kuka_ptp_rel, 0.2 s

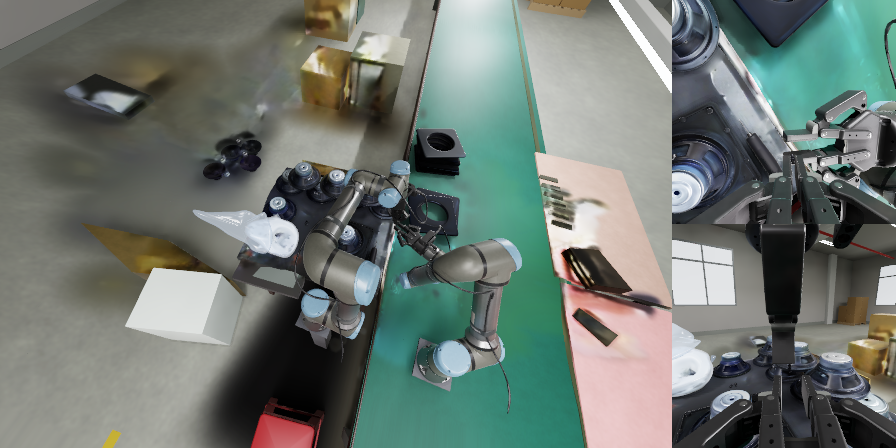R joints -55 -124 -130 73 120 -1, 475 52 250, 44 90 0, 90 -44 0, 23. L joints -94 -93 -94 -88 80 23, 473 67 286, -9 -20 -98, -43 -88 22, 7. Camera -263 91 1304, 51 19 -84, 37 -93 1

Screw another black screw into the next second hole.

R: PTP_REL {A1 0.07, A2 -0.13, A3 -0.01, A4 0.01, A5 0.00, A6 0.01}
R: GRIP(24.0)
L: PTP_REL {A1 -0.49, A2 0.21, A3 0.84, A4 -0.95, A5 -0.04, A6 -0.50}
L: GRIP(0.3)
